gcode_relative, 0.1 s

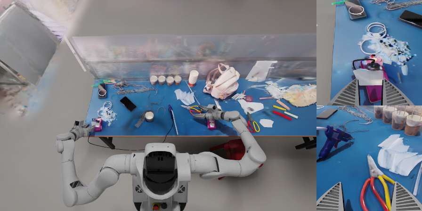R 501 -315 67, 46 63 -63, 81 -58 1, 91. L 358 553 98, 61 -10 -79, -18 -98 -1, 42. Camera -125 -2 1328, 48 1 -88, 0 -100 -1

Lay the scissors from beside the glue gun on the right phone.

T1 G91 G1 X-0.9 Y-0.7 Z-0.8 A-0.5 B0.1 C-0.3 S91.4
T2 G91 G1 X0.0 Y0.0 Z0.0 A0.0 B0.0 C0.0 S42.8
